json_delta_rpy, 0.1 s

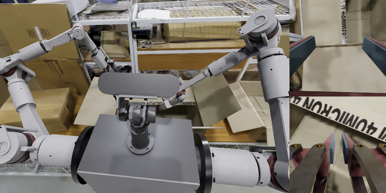R 522 -59 236, 49 28 -83, 48 -87 -1, 12. L 560 222 442, 10 -38 -92, -100 -1 -10, 77. Base. Head 0 47. Camera -130 -42 981, 71 10 -70, 11 -99 -3

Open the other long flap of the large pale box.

{"right": {"position": {"x": 2.1, "y": -0.7, "z": -5.5}, "rotation": {"roll": 0.0, "pitch": 0.1, "yaw": -0.2}, "grip": 0.08}, "left": {"grip": 1.00}}
